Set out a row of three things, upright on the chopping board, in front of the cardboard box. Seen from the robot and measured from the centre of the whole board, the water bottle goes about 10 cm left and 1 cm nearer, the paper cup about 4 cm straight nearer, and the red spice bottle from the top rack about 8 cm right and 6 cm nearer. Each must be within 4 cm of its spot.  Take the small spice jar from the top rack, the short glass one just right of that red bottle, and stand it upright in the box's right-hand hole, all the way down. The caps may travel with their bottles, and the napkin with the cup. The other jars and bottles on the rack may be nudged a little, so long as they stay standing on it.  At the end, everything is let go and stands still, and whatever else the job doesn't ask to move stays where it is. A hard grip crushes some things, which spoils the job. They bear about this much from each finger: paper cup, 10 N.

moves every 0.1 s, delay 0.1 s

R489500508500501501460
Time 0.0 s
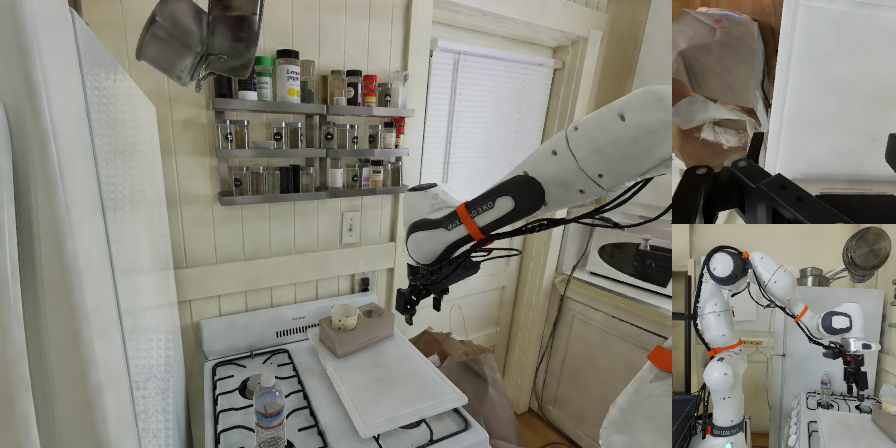C513 R552607438511598514413516454087e604500334

R478500516499502502460
R467500525499503503460
R458501531498504504465
R456503532497505504474
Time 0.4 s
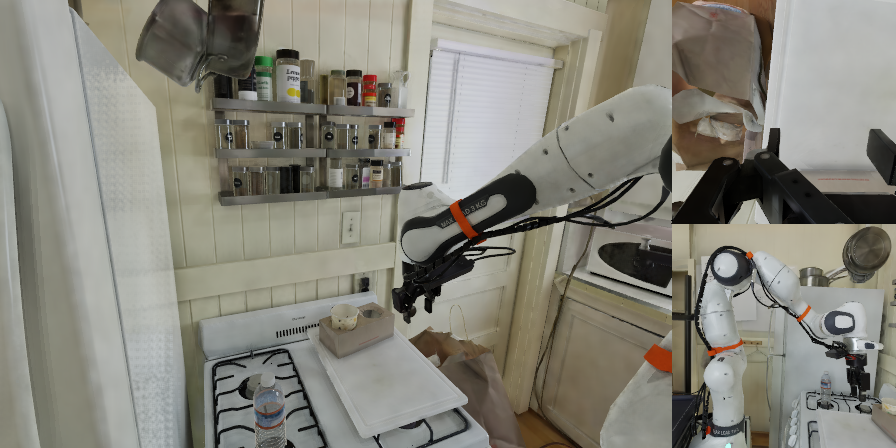C513 R547607441510599514412515455061e601501337

R454504533497505504483
R454504534497505504493
R456503532497505504500
R456502532496505504500
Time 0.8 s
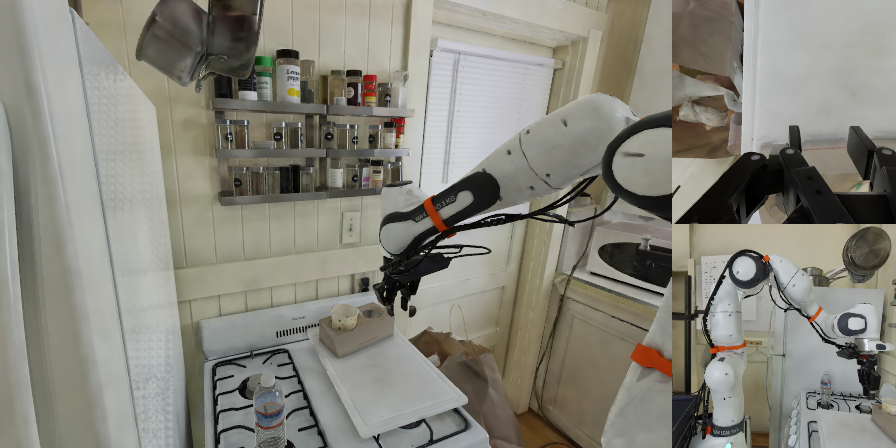C513 R536607450506599513410511457039e595502348

R456501531496505504500
R458501530496505503500
R457501529496506503500
R457501529495506503500
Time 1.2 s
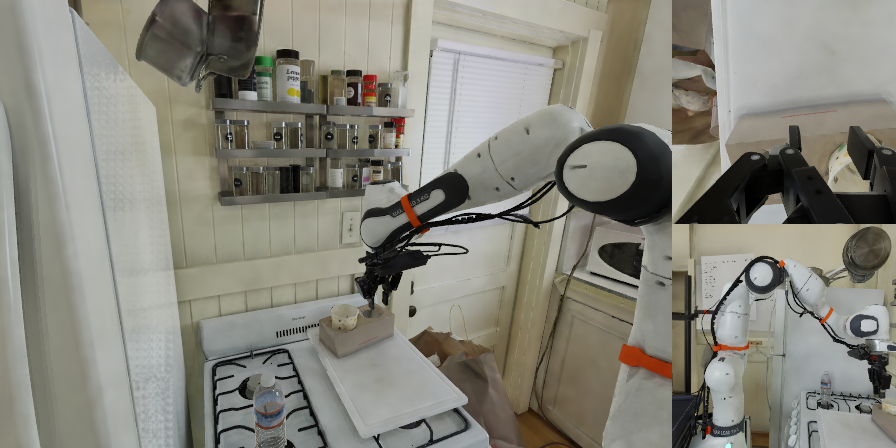C513 R524608459502599512409507460039e588505357

R459501527495505503500
R469501520495504502500
R473501517496504502500
R476501514496504502500
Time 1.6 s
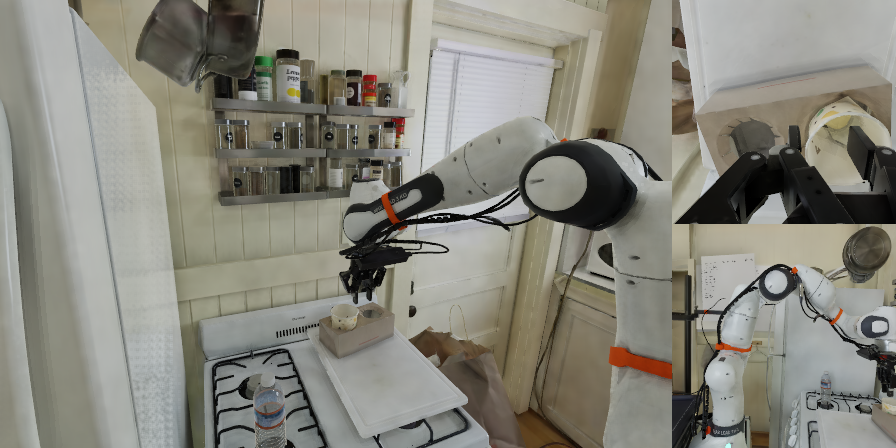C513 R514608466500599510407504462039e582510365

R478500512496504502500
R480500510496503501500
R483500509496503501500
R485500507497503501500
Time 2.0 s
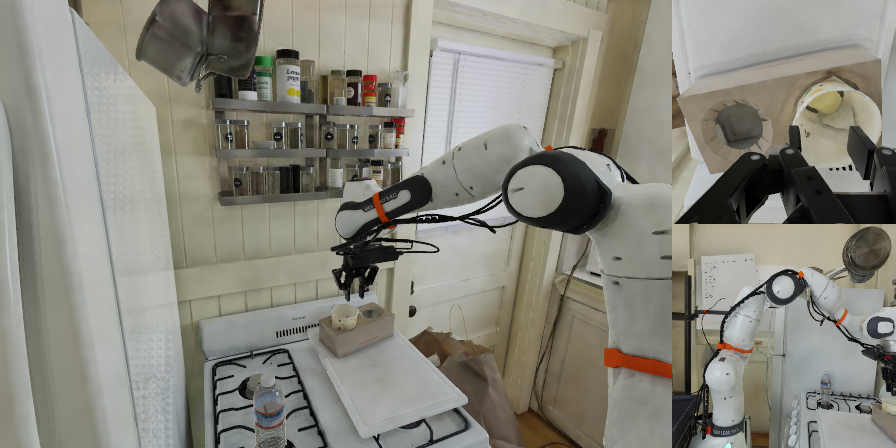C513 R509608470499600510407502464039e579513370

R486500506497503501500
R487500504497503501500
R487500503496503501500
R489500503496502501500
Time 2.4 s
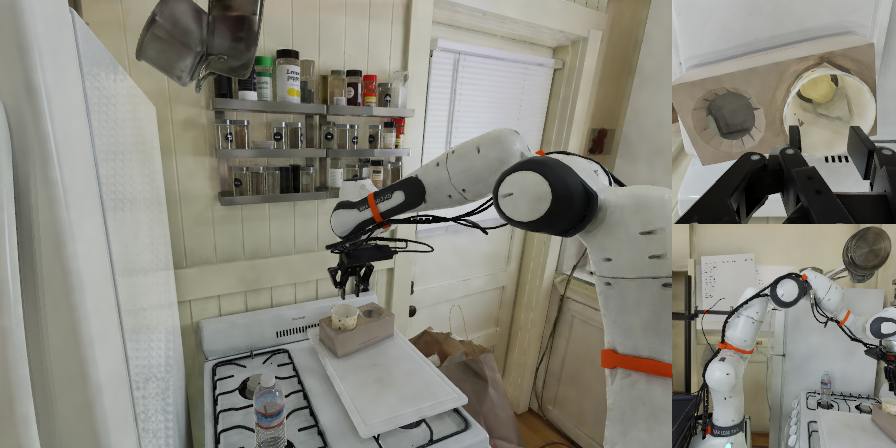C513 R506608472498600510406501465039e577515372

R491501501496502501500
R493501500497502500500
R495501498497502500500
R496500497497502500500
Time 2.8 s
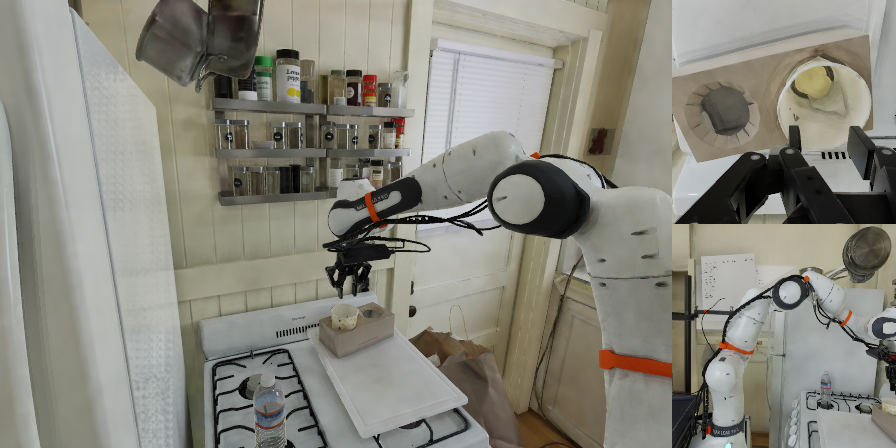C513 R504608474497600509406501465039e576516373

R497500497497502500500
R497500497497502500500
R497500498
R498500499
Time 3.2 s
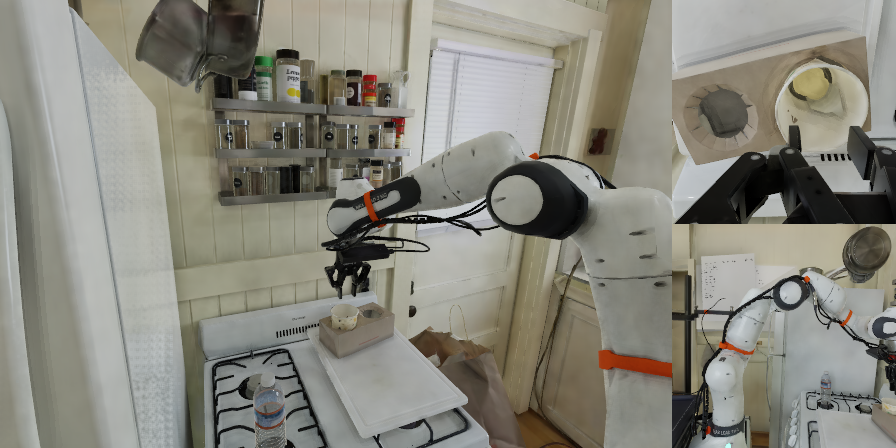C513 R504608473498600508406500466039e576516374

hold
hold
hold
hold
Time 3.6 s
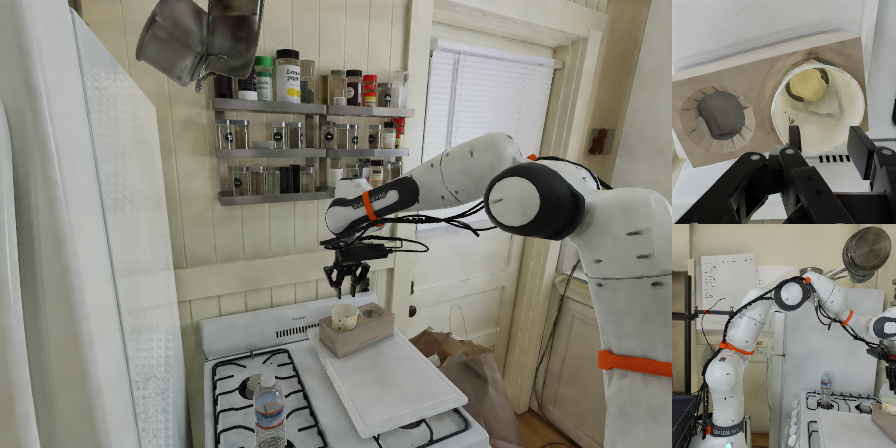C513 R503608473498600506406500467039e575517374

hold
R500508499
R499516498
R499525497
R499532497
R499526498
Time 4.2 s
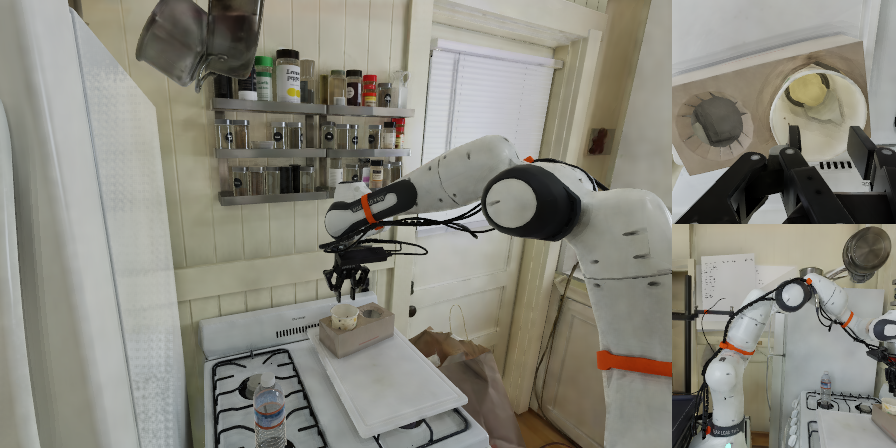C513 R503612472498600505406500467039e574518375

R500524499
R500521500
R501515500
R501513499
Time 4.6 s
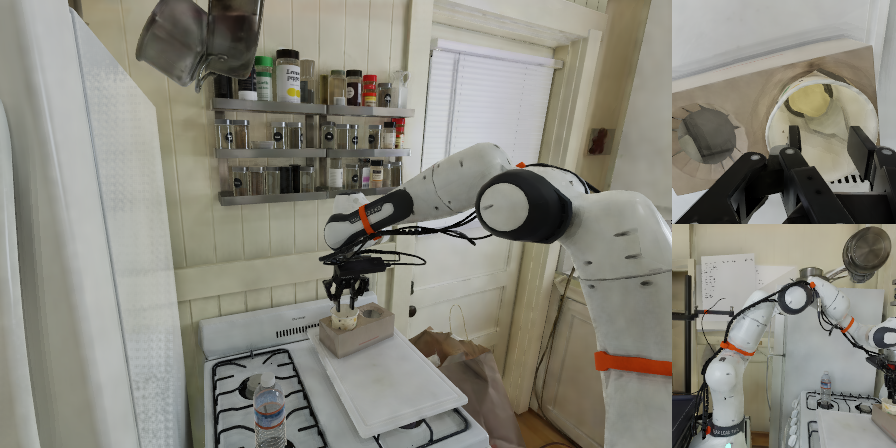C513 R502619472498600504406500467039e573519377

R501511499
R501510499
R501510499
R501510499502499501512
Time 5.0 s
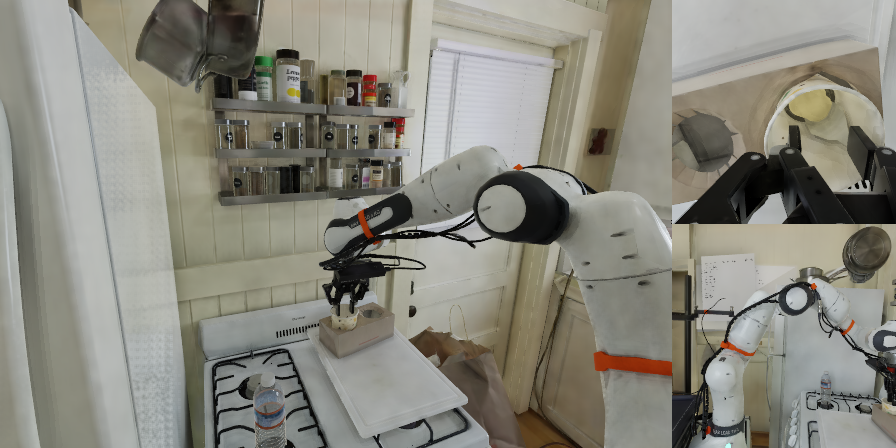C513 R502622472498600504406500467039e573520378

R501511500502499501512
R501511500503499501509
R501511500
R501513499
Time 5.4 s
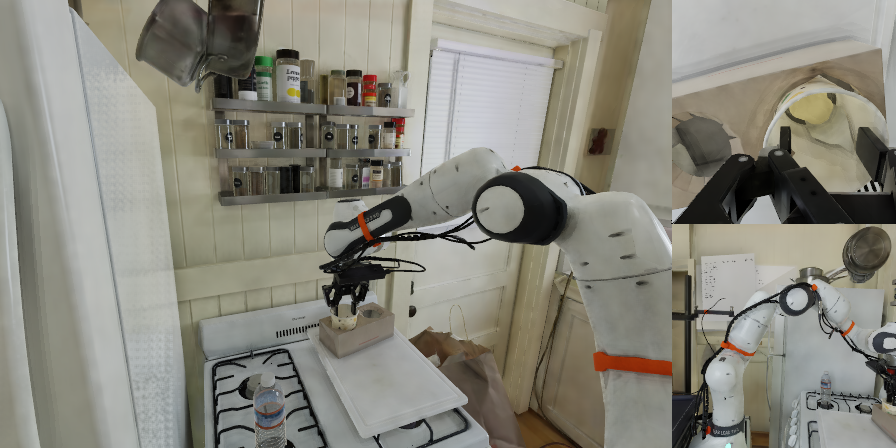C513 R502623472498600505406500467051e573520378

R502515499
R502513499
R502512498
R502512498
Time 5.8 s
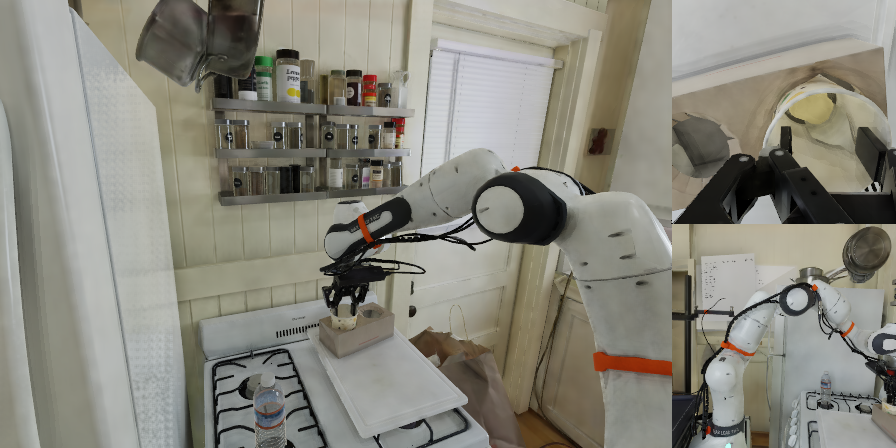C513 R502624472498600505406499467050e572521378

R503511498
R503511498
R503511498
R503510498
R503509498
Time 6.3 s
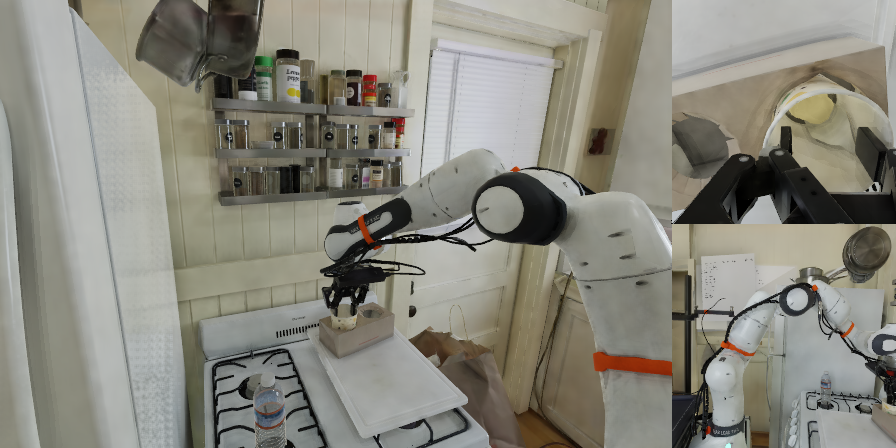C513 R502625473497600506406499467050e573520378

R503494497
R503479497
R503461497
R503444497
R505432496
R506428495
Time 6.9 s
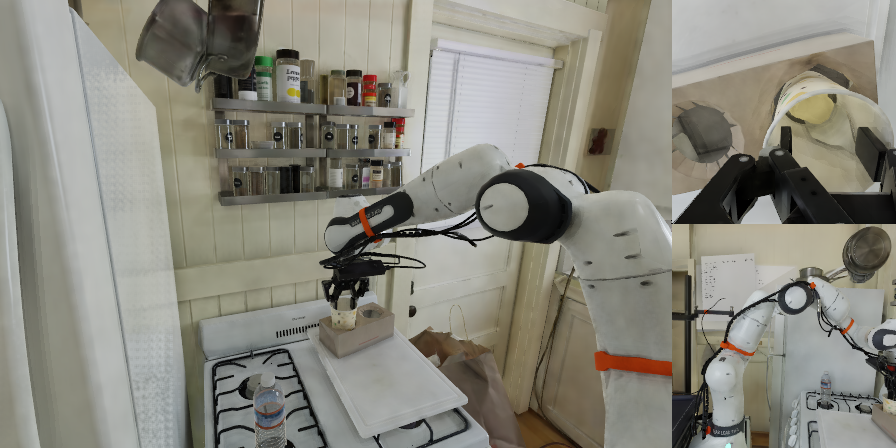C513 R502617473497600506406499467050e574519376

R516444485
R527462476
R534478470
R541490464
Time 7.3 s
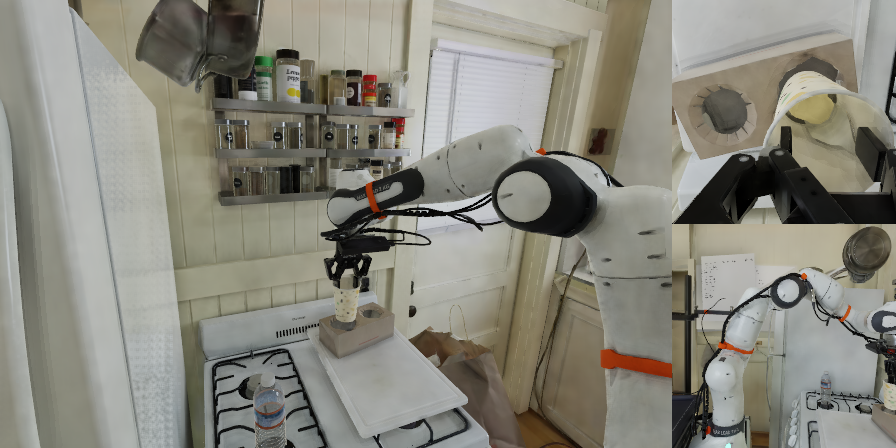C513 R504602471497600507405500468050e577514371

R545495459
R546497457
R536496466
R536500467501498502500
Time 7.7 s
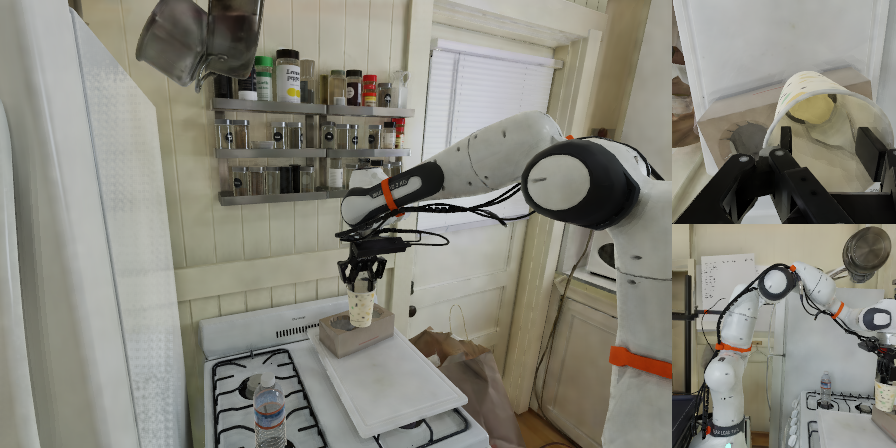C513 R515601462499600505405501469050e583509364

R536505467502498502500
R540510465502497502500
R532507472502497502500
R527515477502497502500
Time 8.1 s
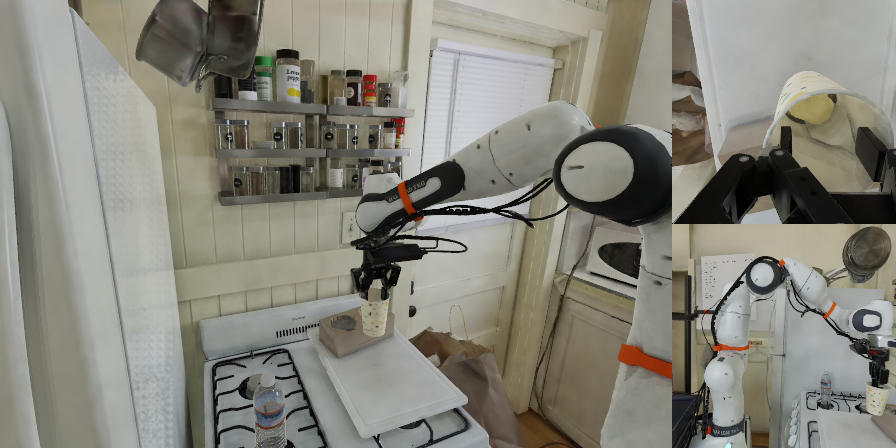C513 R523604454500600505405501469050e589505356

R521524482502497502500
R518532485502497502500
R515527488502497502500
R512524493502498502500
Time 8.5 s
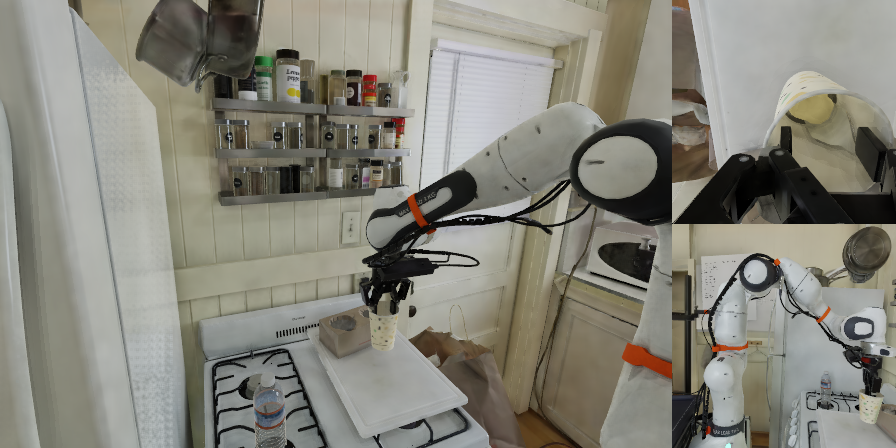C513 R528612449499600505405501469050e591504353

R508520497502498502500
R506518499502498502500
R504517501502497502500
R504515502502497502500
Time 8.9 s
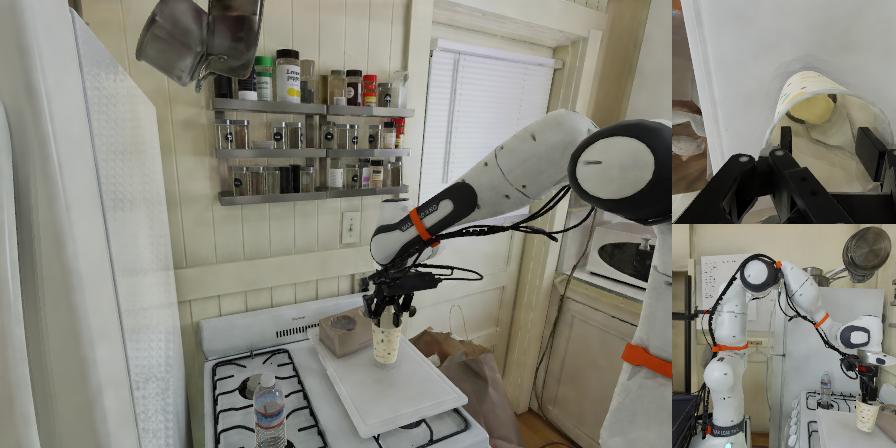C513 R530619448499600505405501469050e591504354

R503512502501497502500
R504509502501498501500
R503508502501498501500
R503507503502498502500
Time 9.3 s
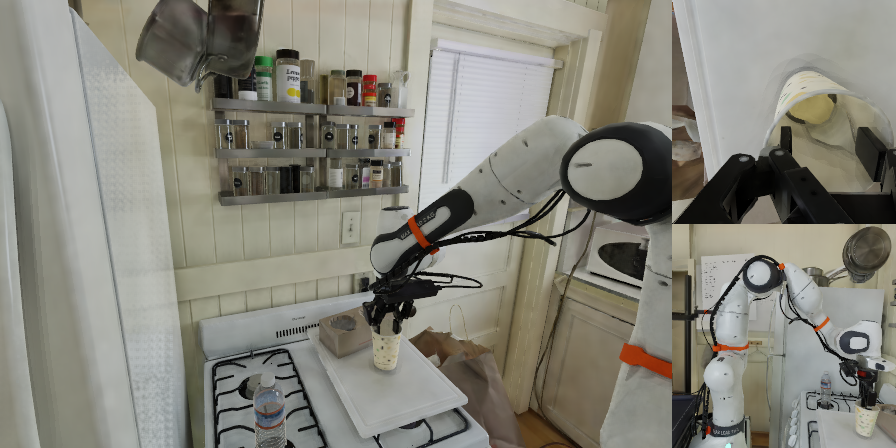C513 R530624447499600505405501469050e590504355

R503507503502498502500
R504505502502498502500
R504503501502498501500
R504503501501497501500
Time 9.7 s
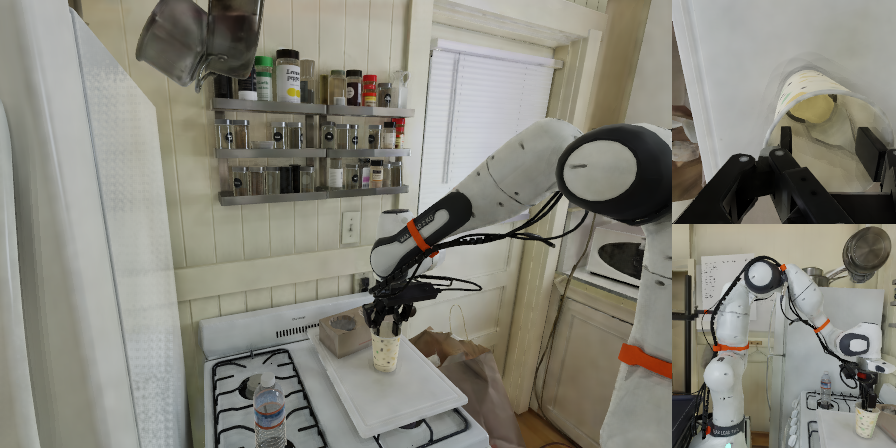C513 R530625448499600505405500469050e589505356

R504503501501497501489
R504503501501497501489
R504503501501497501491
R503501501
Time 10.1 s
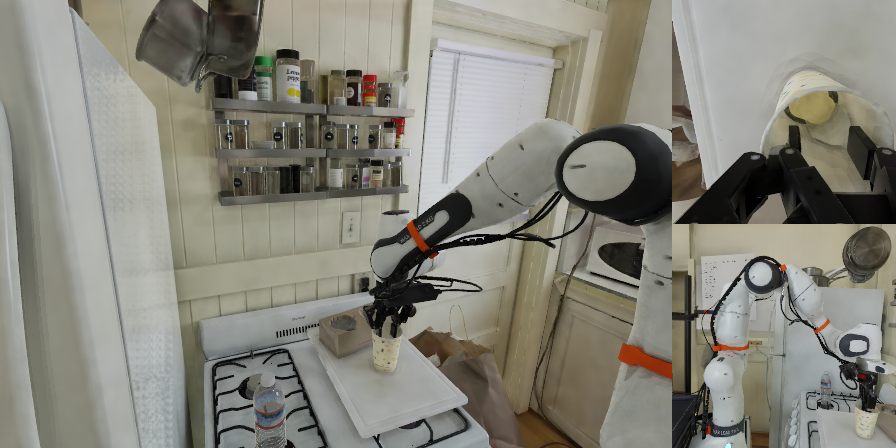C513 R530626448498600506405500468039e589505356

R502498501
R500500500500500500500
R500500500
hold
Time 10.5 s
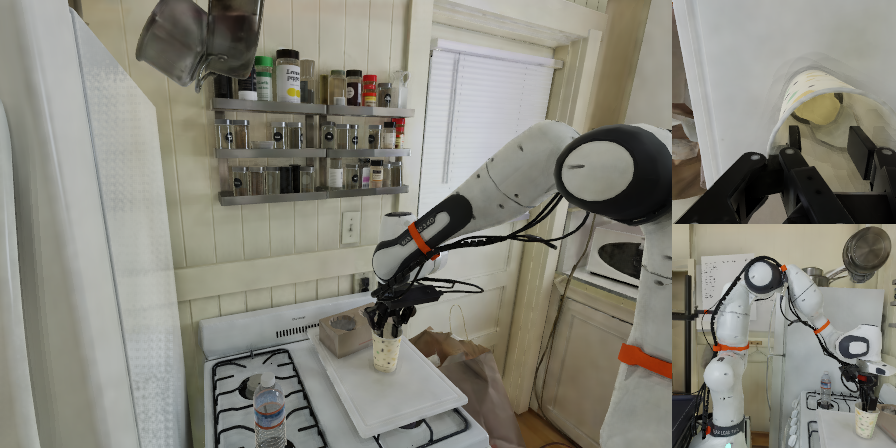C513 R531627448498600506406500467039e589505356

hold
R500485500
R499471500
R496450497500500500500
R493433492
R483438482499497499520
R474451472498496499520
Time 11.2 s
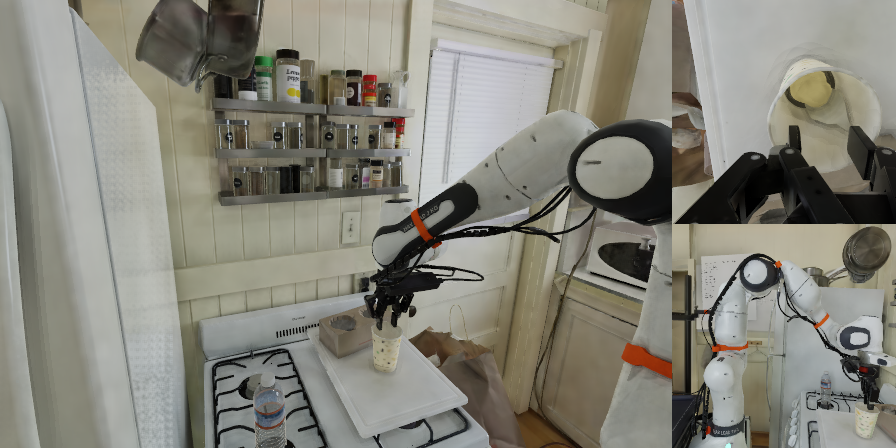C513 R530616449497600507406500466040e591504353

R469467467498495499517
R465482465497496498509
R464489466497496498500
R464493467497497497500
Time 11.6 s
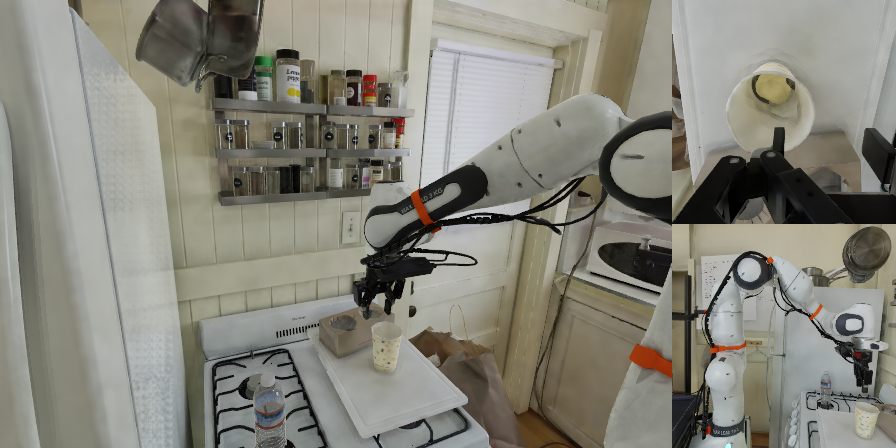C513 R521607440496600506409499460059e593502347

R463493467498498497500
R463493467498498497500
R463493468498498498500
R463493469498498497500
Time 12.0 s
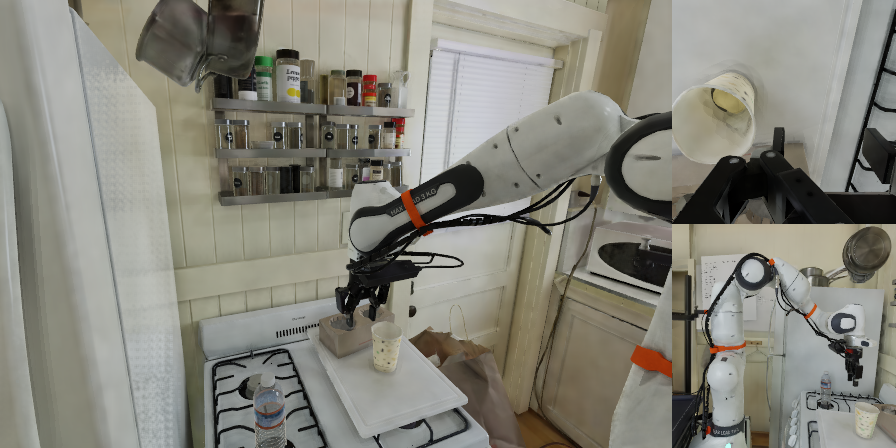C513 R510606430496600505411499454059e592502346

R462493469498498497500
R461494470497498497500
R460495470497498497500
R460496470497498497500
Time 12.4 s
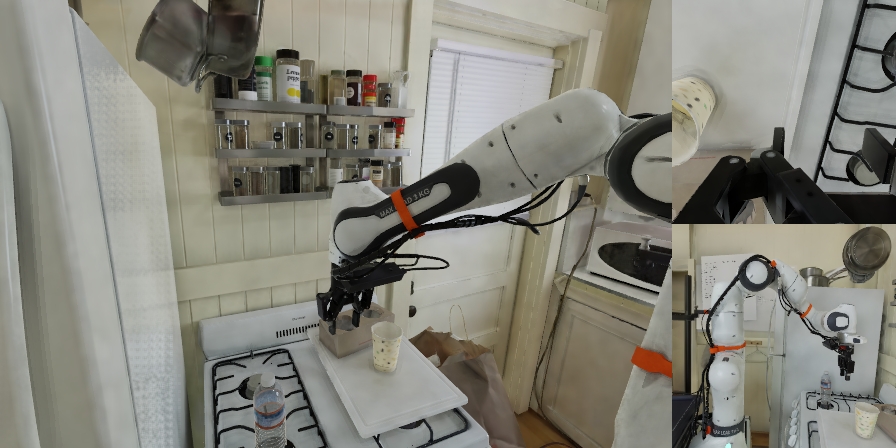C513 R499605420496600504414499449059e590502345

R460496471498498497500
R460496470498498497500
R460495470498498497500
R461495471498498497500
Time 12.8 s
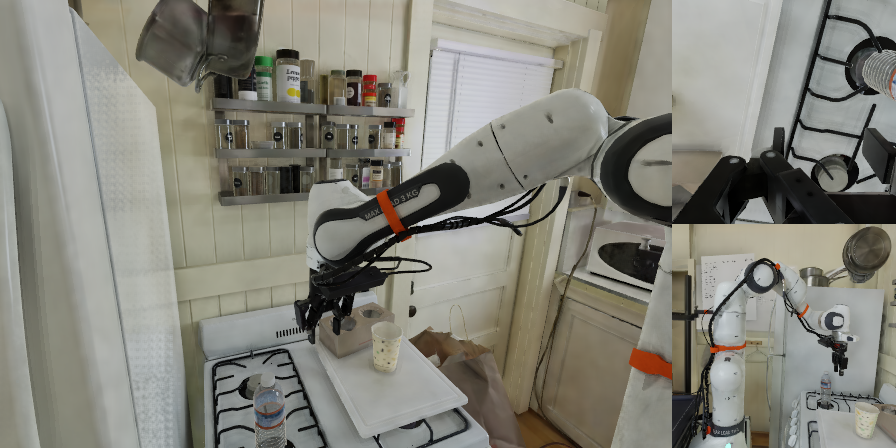C513 R488604411496600503417499444059e586503346

R461495471498498497500
R461495472499498496500
R463496474499498496500
R472496482499500496500
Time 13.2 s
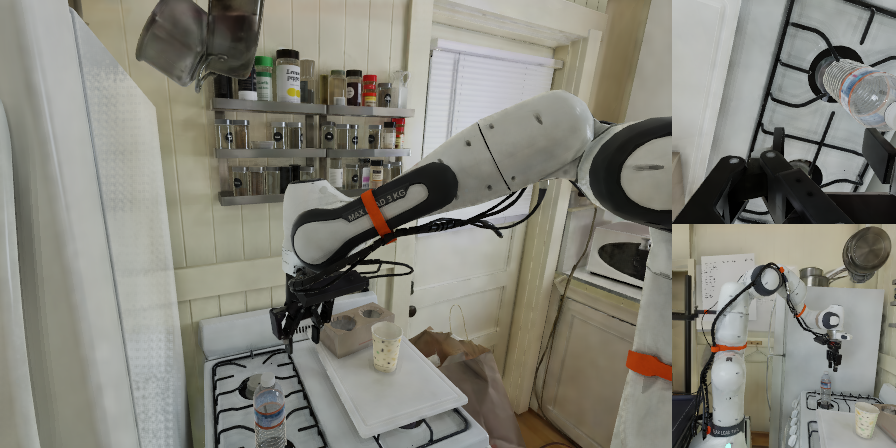C513 R477604401496600501420497440059e582505347

R476497487500500496500
R480497490501501496500
R482497491501501496500
R484496492501501496500
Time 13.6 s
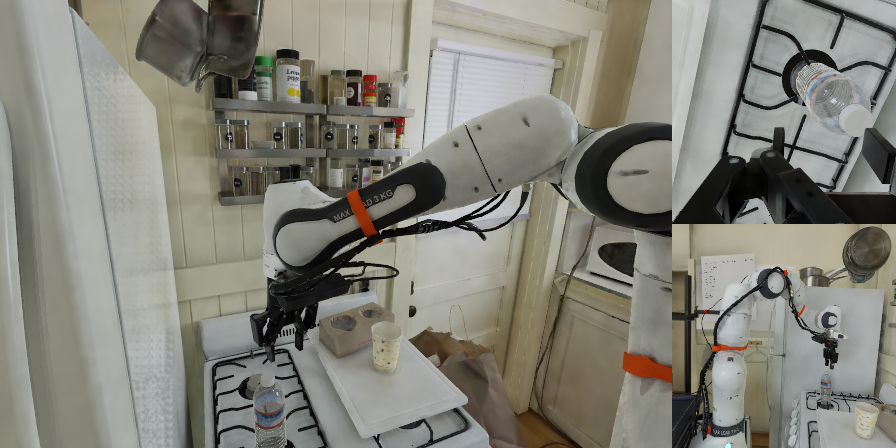C513 R469604395496600499422496437059e578506348

R487496494502501496500
R489496496502501496500
R491497497502501496500
R492497497502501496500
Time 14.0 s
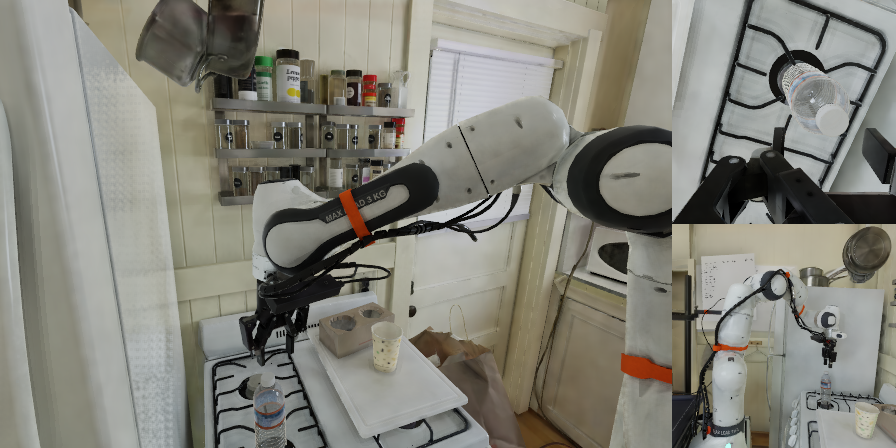C513 R465603392496600498423496436059e576507349

R492497497502502495500
R492497497502502495500
R494497498502502496500
R496497501502502496500
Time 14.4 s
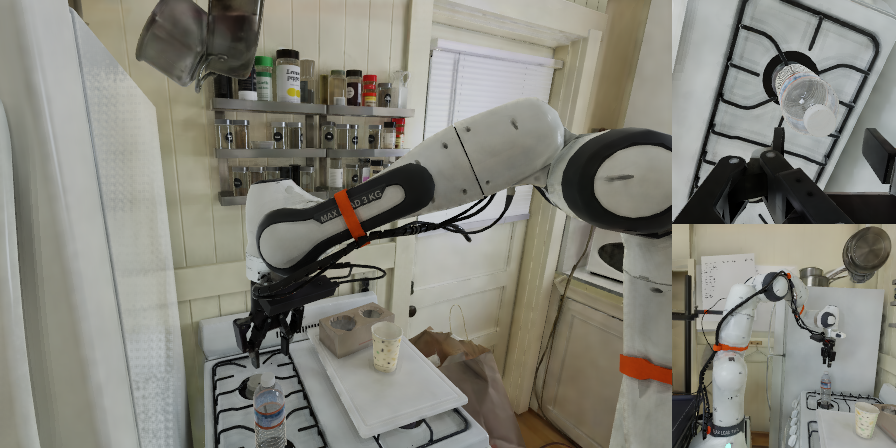C513 R463603390497600498424496435059e575507350

R499498502502503496500
R500497503503503496500
R500497503503503496500
R500497503503503496500
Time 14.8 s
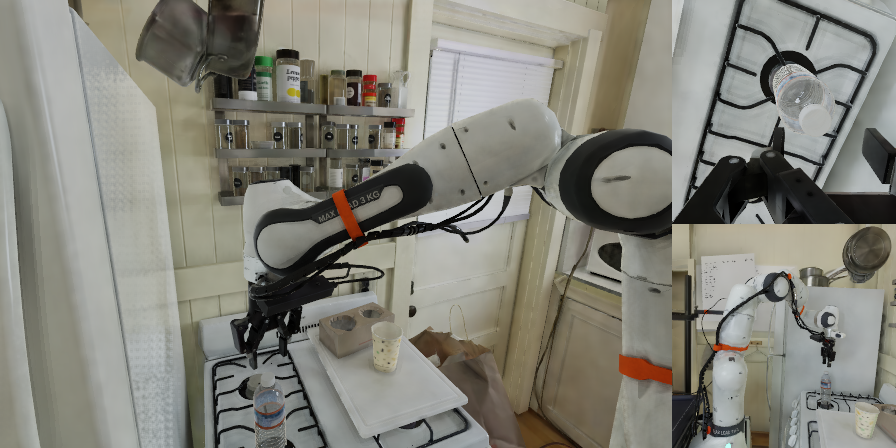C513 R463603390497600498424496435059e574508350

R499498501502502497500
R498499501
hold
hold
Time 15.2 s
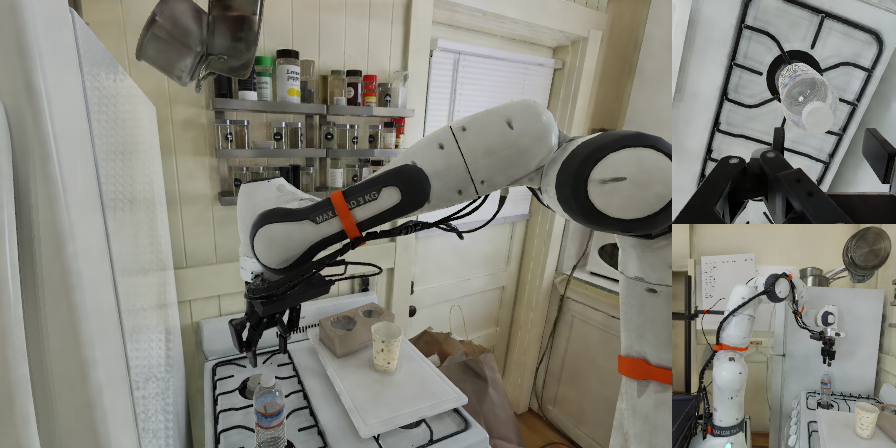C513 R463602390500600500423500436059e573508350

hold
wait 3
R501509498
R502518497
R502519496
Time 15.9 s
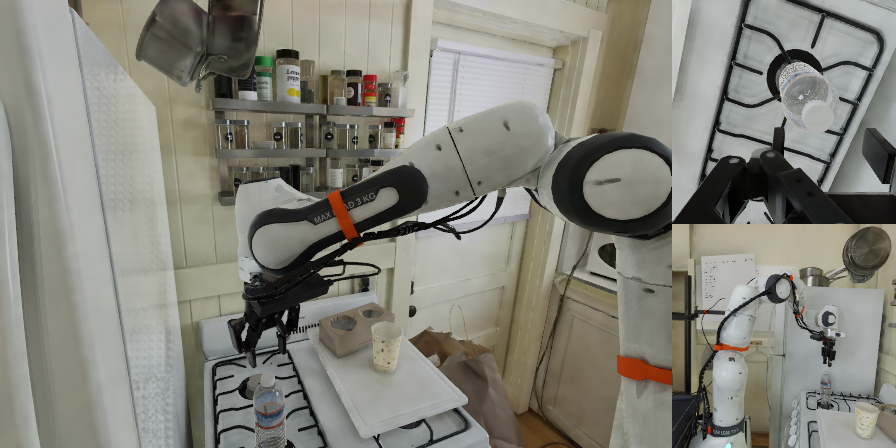C513 R462603390500600500423500437059e572509351

R501522497
R500521498
R499520499
R500518500
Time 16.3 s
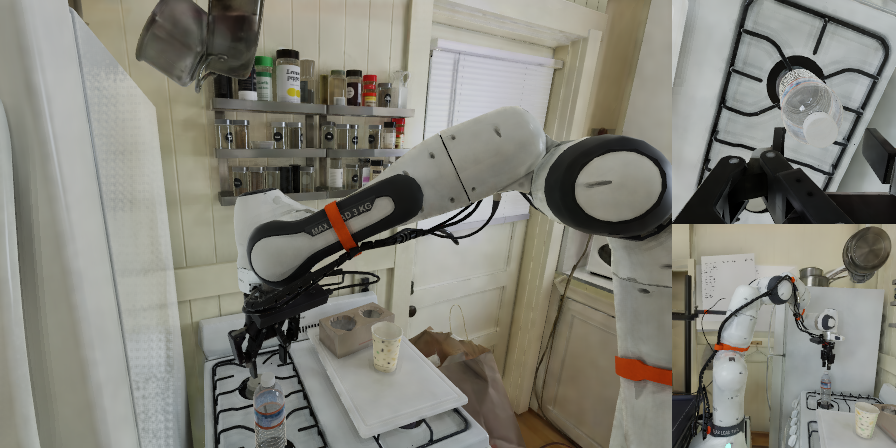C513 R463608389502600499423501436059e571509352

R500516500
R500515500
R500514500
R500514499
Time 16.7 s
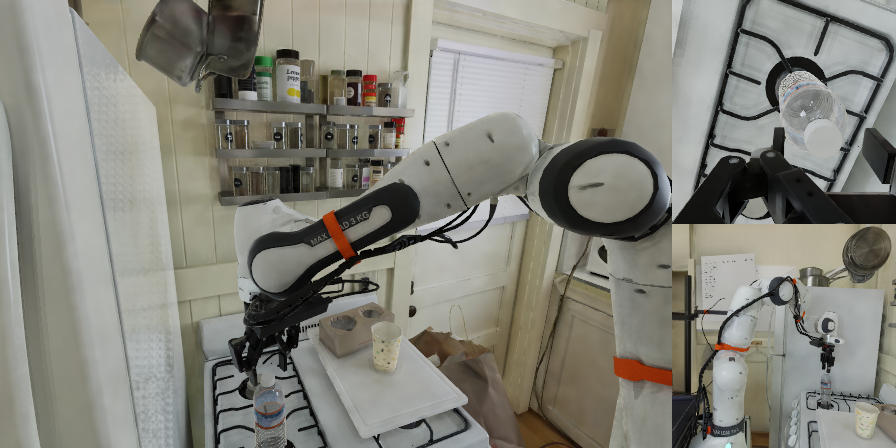C513 R463612389502600499423501436059e570510353

R500512499
R500509499
R500506500
R500504500501500502460
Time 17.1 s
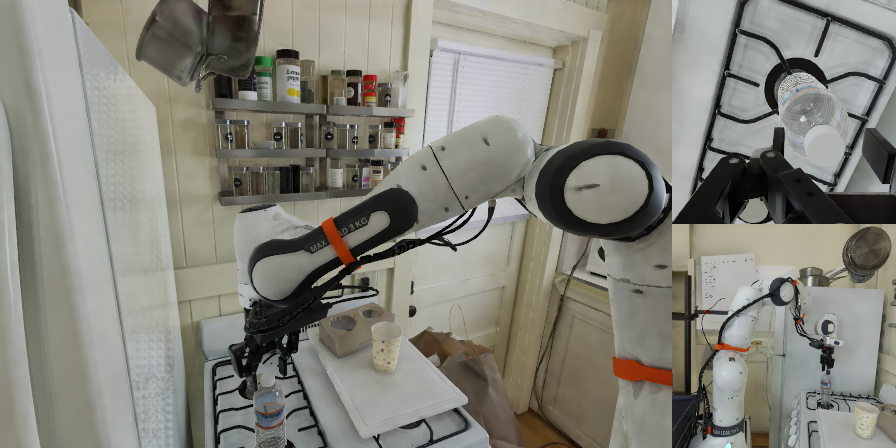C513 R463615389502600499423501436059e569510353

R500504501501500502460
R501503500501500502460
R502502500501500501460
R503500500501500501462
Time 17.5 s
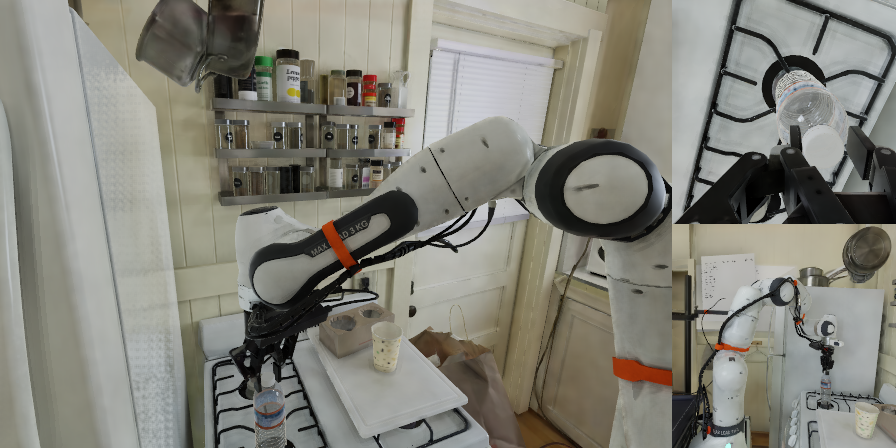C513 R462616389500600500423500436033e569510353

R503499500500501501471
R503499500500501500473
R503499500500500500473
R502499500500500500473
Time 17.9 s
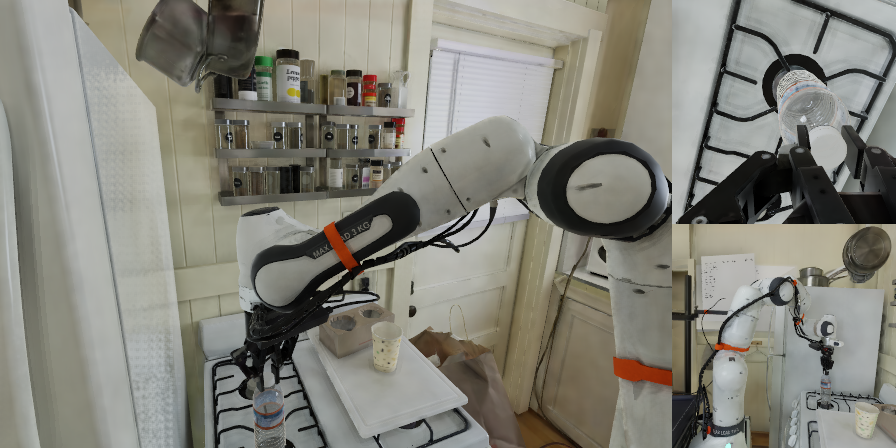C513 R462616389500600500423500436028e570510353

R502499500
R502499500
hold
hold
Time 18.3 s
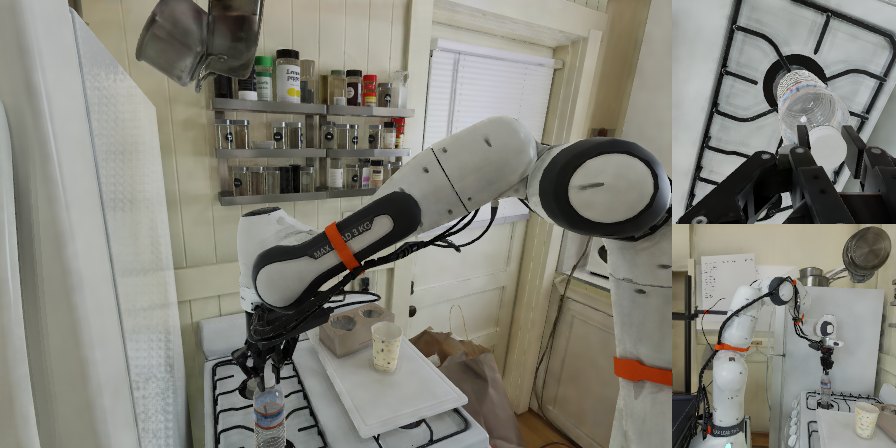C513 R463616389500600501423500437028e570510352

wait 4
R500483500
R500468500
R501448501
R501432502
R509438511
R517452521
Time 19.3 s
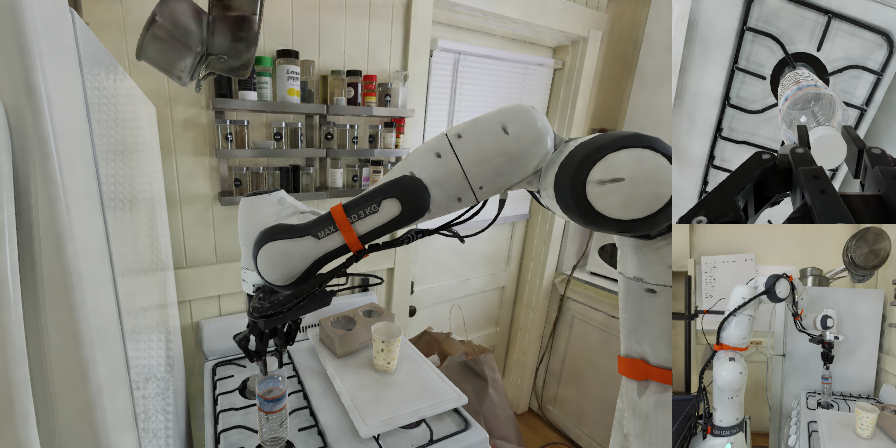C513 R464605390500600502422502437026e573508350

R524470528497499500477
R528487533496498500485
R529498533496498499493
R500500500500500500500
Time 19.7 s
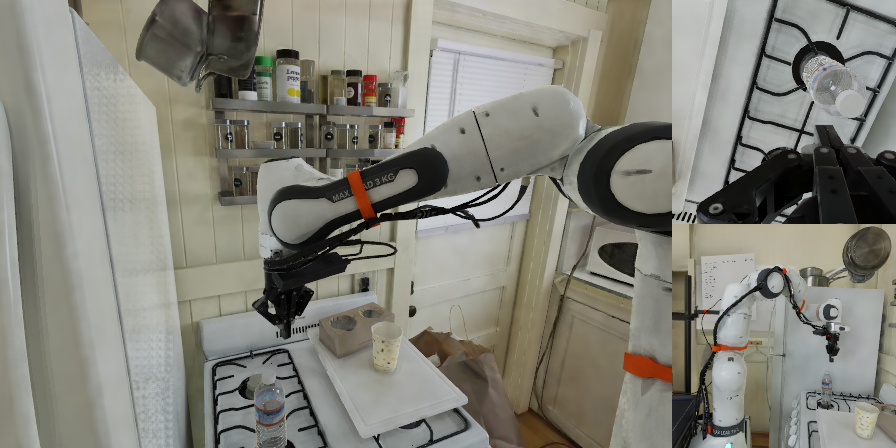C513 R471594399499600503421501438001e579506348

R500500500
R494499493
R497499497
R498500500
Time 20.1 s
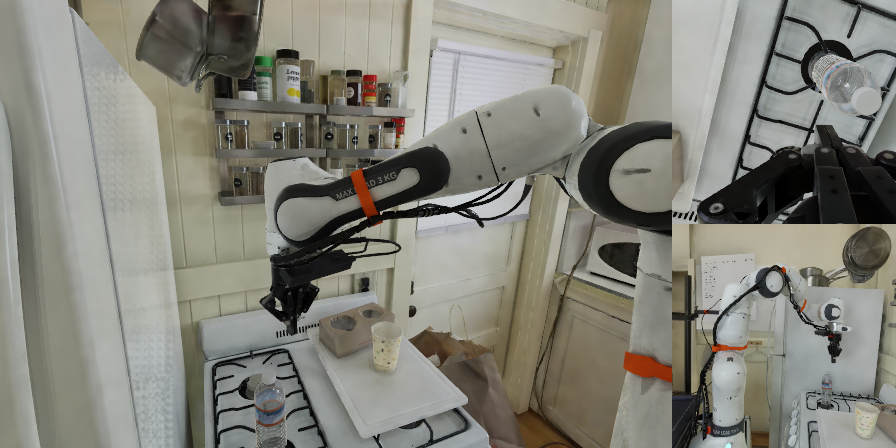C513 R473594401499600503422501438000e580505348

R498500500
R498501500
R497501500
R490507492499500500540
R483512486499500500540
R482513486499499500540
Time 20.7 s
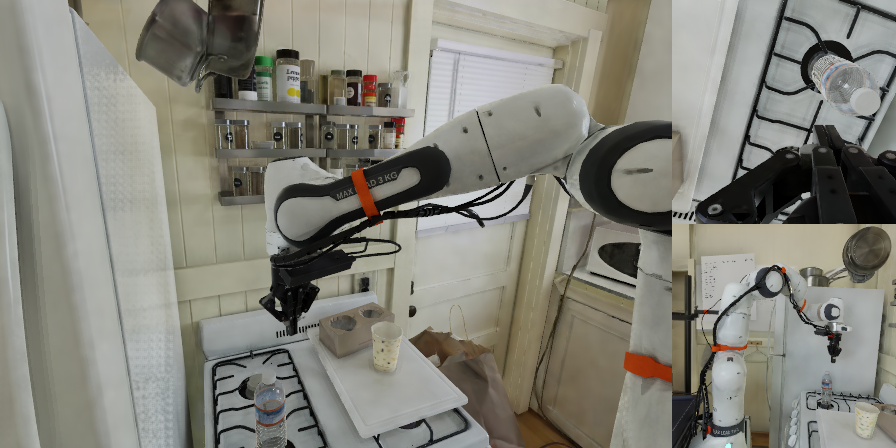C513 R472594400500600503422501438007e579505348

R480516486499499500540
R480516488499499500538
R480515490499499500530
R481513491499500500521
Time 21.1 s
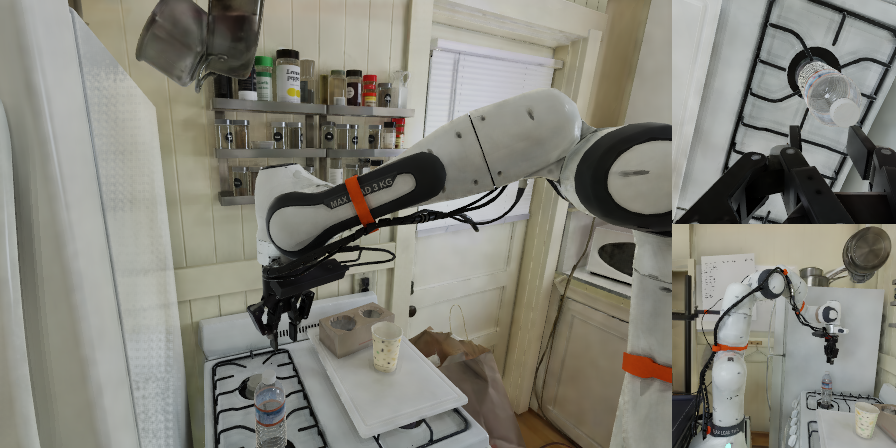C513 R469597395500600501422500437043e578506348

R483511493499500500512
R484509495
R484507496
R484507497
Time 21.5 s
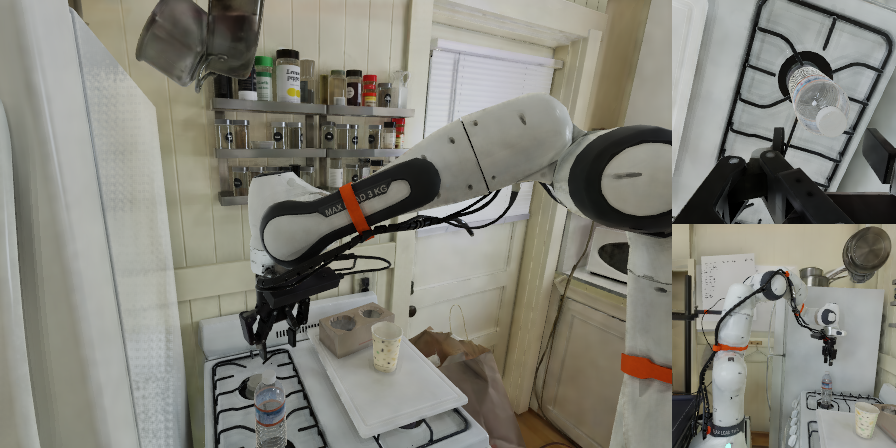C513 R467600392500600500422500437060e576507349

R483507496
R484506498
R486505500
R487503502
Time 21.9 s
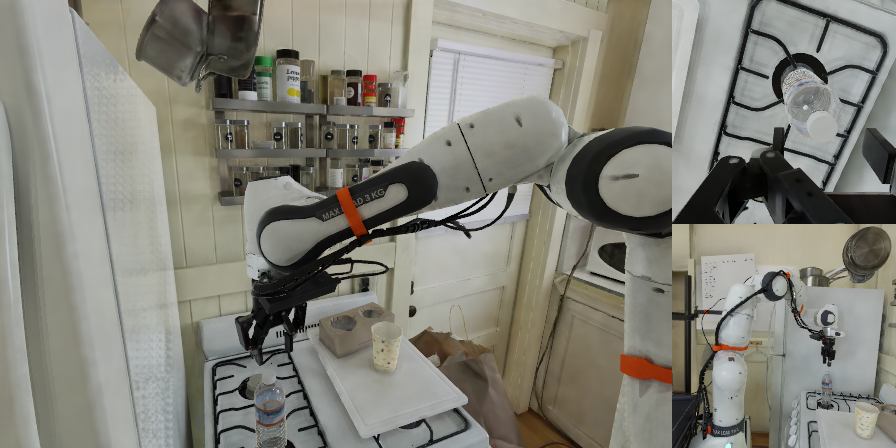C513 R465602390499600500422500437060e575507349

R488502503
R489501503
R489502503
R490502502
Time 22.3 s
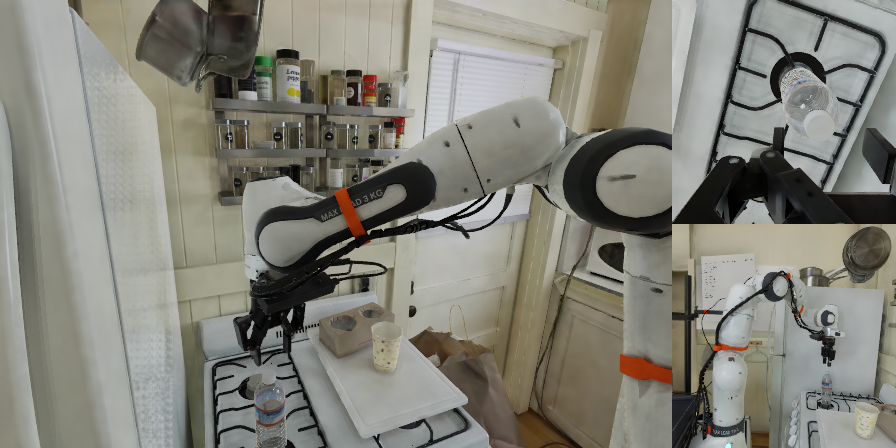C513 R464602390499600500422499437060e574507350

R493502502
R496501501
hold
R502499500
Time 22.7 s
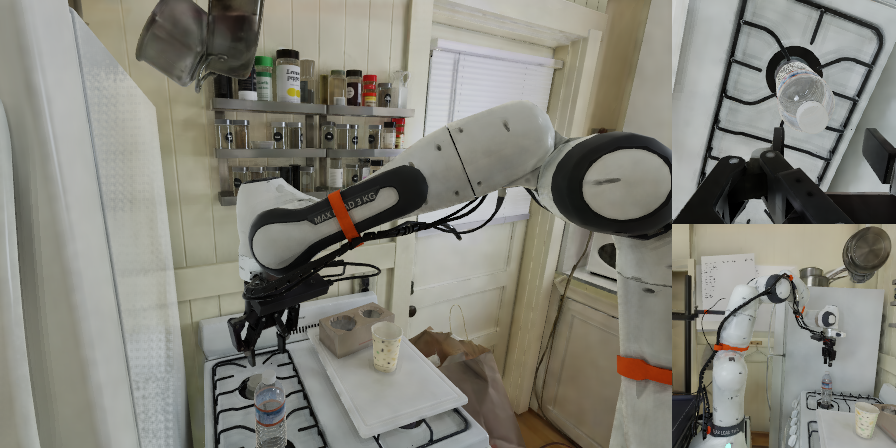C513 R462603391499600500422499437060e572509351

R503498499
R504499499
R504499499
R504499499
R504499499
R503498499
